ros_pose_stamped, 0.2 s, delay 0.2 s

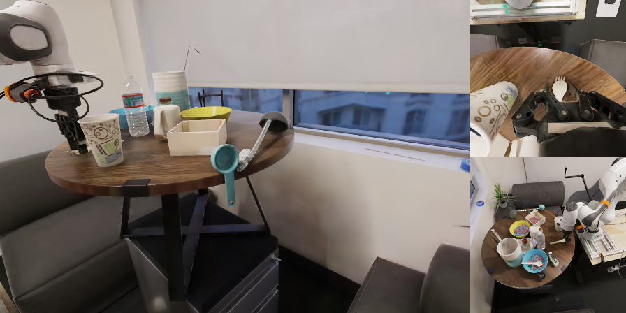R 342 141 19, 0 -1 -100, 2 100 -1, 54. Camera 95 -598 223, 73 57 -37, 60 -80 -6
pose: {position: {x: 0.3425, y: 0.1414, z: 0.0186}, orientation: {x: 0.007, y: 1.000, z: -0.005, w: 0.002}}
gripper: {position: 0.0544}

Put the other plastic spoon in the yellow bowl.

pose: {position: {x: 0.3425, y: 0.1452, z: 0.0187}, orientation: {x: 0.000, y: 1.000, z: 0.003, w: -0.001}}
gripper: {position: 0.0540}
